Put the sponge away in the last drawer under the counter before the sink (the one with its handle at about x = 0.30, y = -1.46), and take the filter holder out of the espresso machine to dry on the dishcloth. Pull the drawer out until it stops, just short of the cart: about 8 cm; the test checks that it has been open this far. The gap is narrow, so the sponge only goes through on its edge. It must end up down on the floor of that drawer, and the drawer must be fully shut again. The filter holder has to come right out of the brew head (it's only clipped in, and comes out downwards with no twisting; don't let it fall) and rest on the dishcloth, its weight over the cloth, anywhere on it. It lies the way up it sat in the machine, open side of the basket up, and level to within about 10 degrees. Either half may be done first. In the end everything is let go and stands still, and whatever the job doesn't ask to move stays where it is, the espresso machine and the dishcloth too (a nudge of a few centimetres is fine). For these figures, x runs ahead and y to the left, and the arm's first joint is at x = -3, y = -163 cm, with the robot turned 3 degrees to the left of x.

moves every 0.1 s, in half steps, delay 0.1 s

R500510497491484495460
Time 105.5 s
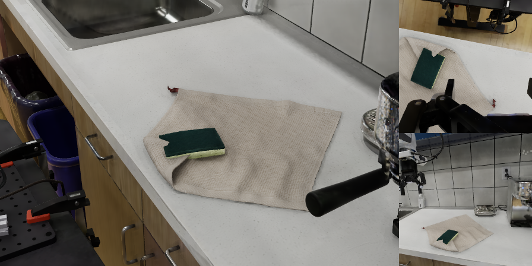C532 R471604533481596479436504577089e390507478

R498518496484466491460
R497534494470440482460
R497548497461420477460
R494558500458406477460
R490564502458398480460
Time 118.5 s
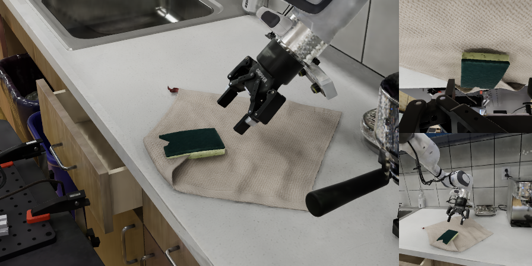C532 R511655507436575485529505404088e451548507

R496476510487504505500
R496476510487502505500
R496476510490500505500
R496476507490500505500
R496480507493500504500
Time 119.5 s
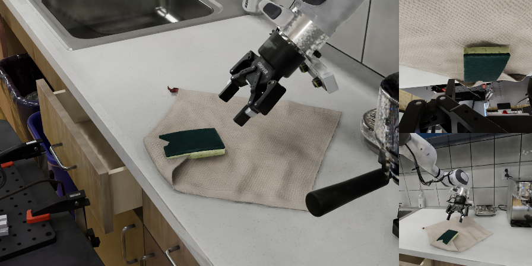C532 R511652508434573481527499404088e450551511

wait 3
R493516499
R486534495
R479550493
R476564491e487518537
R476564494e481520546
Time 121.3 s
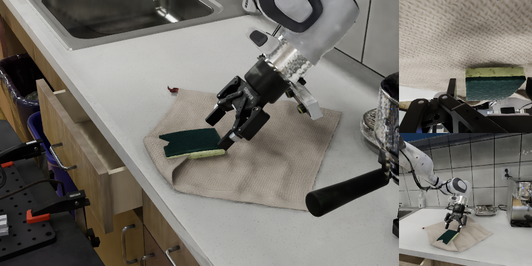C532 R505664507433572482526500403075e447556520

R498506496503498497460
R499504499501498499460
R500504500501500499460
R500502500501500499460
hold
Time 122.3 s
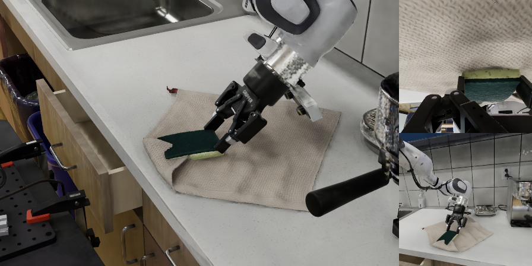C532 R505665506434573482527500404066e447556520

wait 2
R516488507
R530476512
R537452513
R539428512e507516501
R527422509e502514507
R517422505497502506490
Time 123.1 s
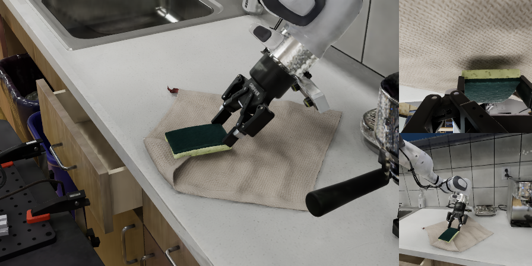C532 R509661507436575483527501404066e447555520

R507446504496500507490
R500468506496498507490
R496480507495498509490
R494482506495500509490
R496482504495500509490
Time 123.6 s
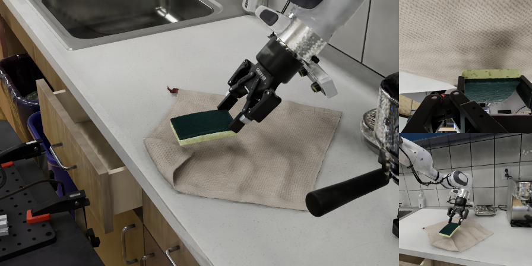C532 R511655507436575483527501404066e447555520

R497482503494500506490
R499486501494500506490
R497490503496500504490
R497496503
hold
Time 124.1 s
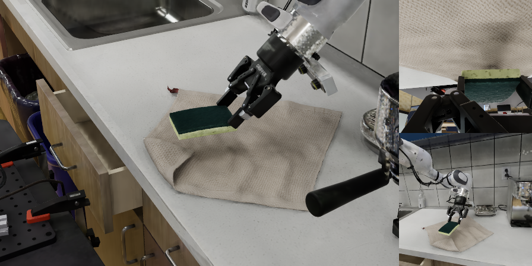C532 R511652508435573482527500404066e447556521

hold
hold
hold
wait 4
R496492507509484503490
R496488513516468507490
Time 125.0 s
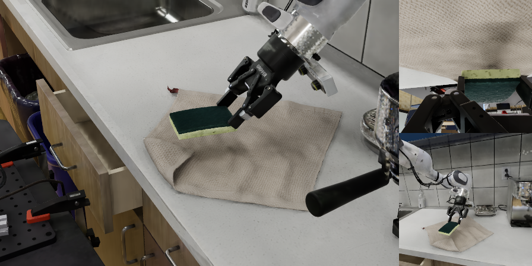C532 R511653508434573481528500404066e447557522

R495478523527442515490
R494470527534420519490
R491466533539406520490
R490462534543400521490
R492462534544398523490
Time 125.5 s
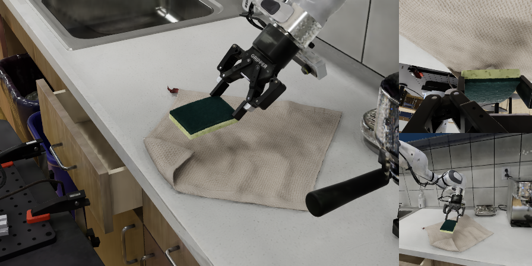C532 R510650512437571469561521423066e444556524

R495466531544398523490
R491472527543396524490
R487476526542396526490
R482478525540394527490
R480478527538392530490
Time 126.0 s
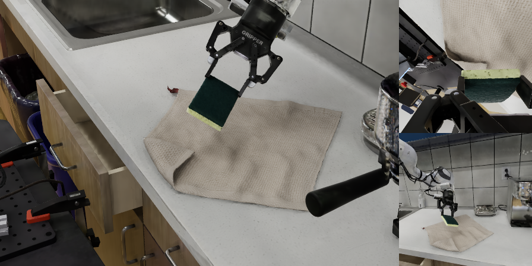C532 R509643520453572450587548487066e436548527

R477480525536392532490
R475480526533390532490
R474482525531390532490
R471482525529390530490
R467484526525388532490
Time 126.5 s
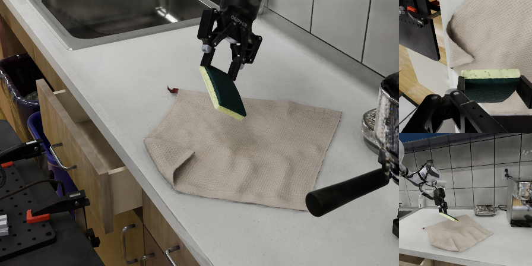C532 R507639526474575439563561549066e425536525

R465484528525386532490
R463486528519386532490
R461486529518384531490
R460486531514384529490
R458488532511382529490
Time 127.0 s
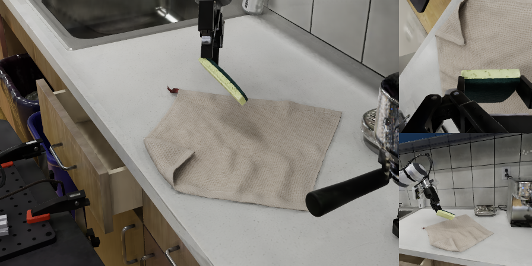C532 R503636532501578438505562578066e415524517

R454488534508382529490
R453488535506380528490
R449490537504380525490
R447490538501380525490
R440490540496380524490
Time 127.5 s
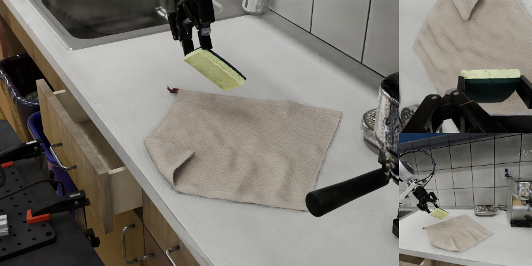C532 R499635537524580446448558563066e408515505

R439490541493380521490
R435492543491380519490
R432492546489380517490
R425494547485380516490
R421494549482380513490
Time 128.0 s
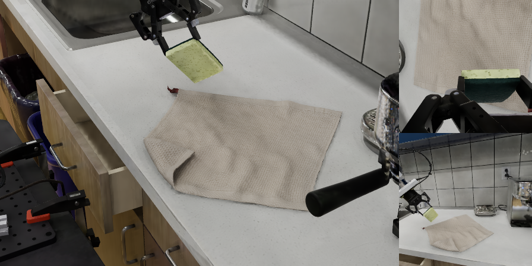C532 R490634543547581466414551502066e402509490

R415494549479380510490
R409496549479380508490
R402498548476380505490
R397498545473382505490
R387500547470382502490
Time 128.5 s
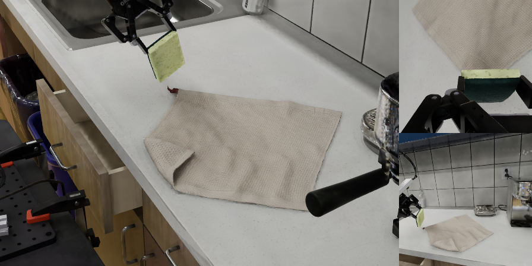C532 R478635550559580489433540437066e398507479

R381502547469382498490e466498434
R371506546467382497490e464498442
R362512540466384495490
R355518534466388492490
R349522528464390491490
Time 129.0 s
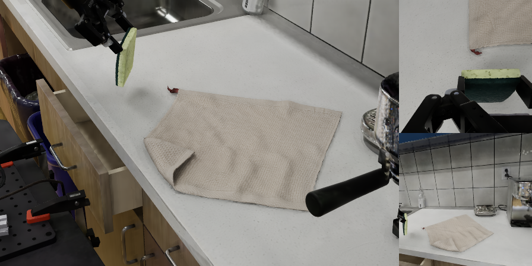C532 R460637557560580509484523404066e394507471

R355522522469402490490
R362520521471412489490
R384514517479430493490
R404510517483442495490
R434504512491460497490
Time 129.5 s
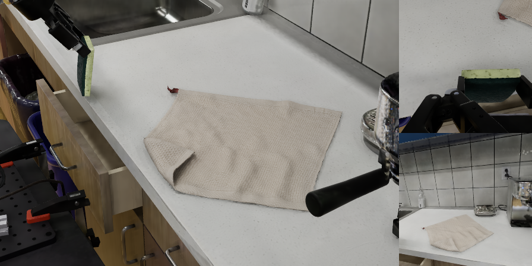C532 R439642560556580522533502406066e391507468

R454500511497472500490
R465498508500480500490
R469498506501484501490
R469498506501484501490
R469498506501484501490
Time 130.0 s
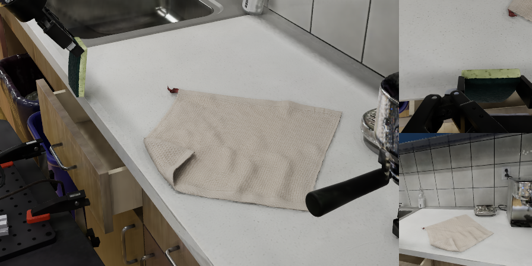C532 R436643560556580524542499409066e391507468

R476498505501488501490
R484498502501492501490
R493498502
hold
hold
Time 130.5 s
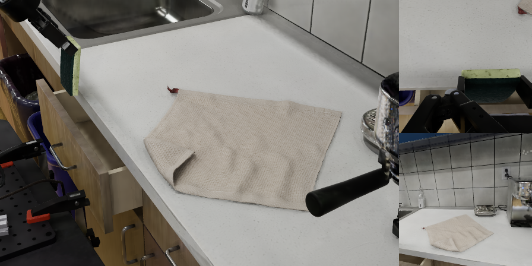C532 R432642561553580529548500412066e390507466

hold
hold
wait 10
R497520500503500494490
R496538499505500489490
R491562497509502481490
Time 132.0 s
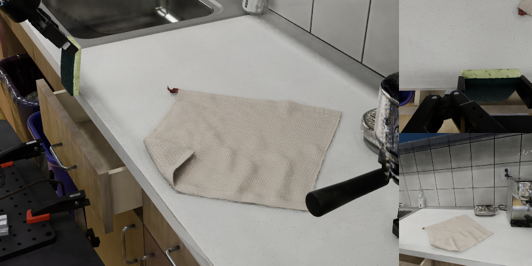C532 R432643561554579530548500412066e390507468

R491578495512504476490
R492586500512504476490
R489590506512504478490
R493586513509502484490
R498584520507502490490
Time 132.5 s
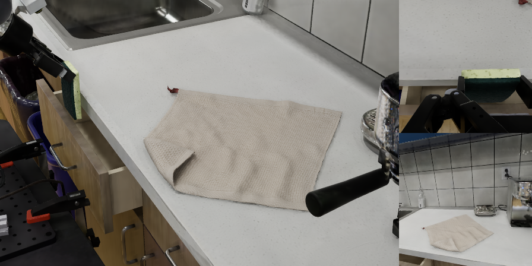C532 R431658557563570533548499412066e392508488

R499584521506502494490
R499586521506502494490
R499582521506500494490
R499580521506500494490
R501570523503500500490
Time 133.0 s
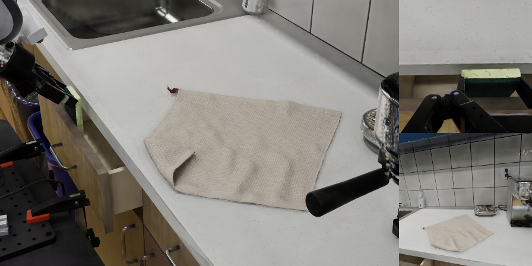C532 R431671557563570532547498412066e394513507

R502558524500500506490
R506546525499500513490
R513538524496500518490
R517534519491502524490
R522532515488502527490
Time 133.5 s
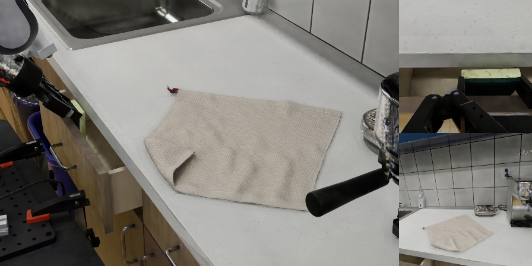C532 R431681560559575531548499412066e396519518

R522526515487500526490
R523522516486500523490
R519514515492500514490
R512506514496498507490
R506502511
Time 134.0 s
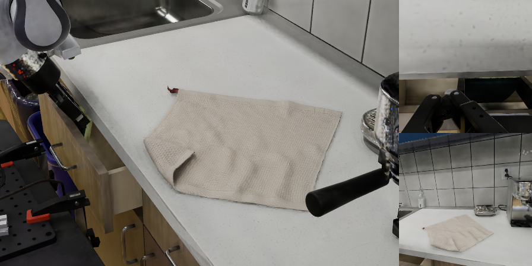C532 R435685561546585524546500411066e402522520

R503498511
R503496511501498499522
R505496513501498499522
R505496510501498499522
R503496508501500499515
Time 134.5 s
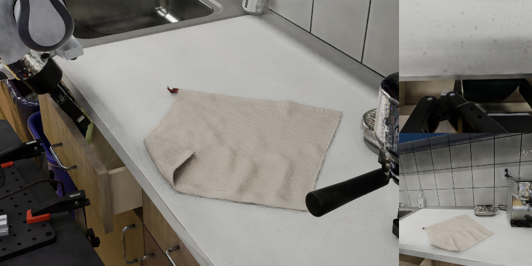C532 R435685562546586524547500412082e403522521

R502498504500500500506
hold
hold
hold
hold
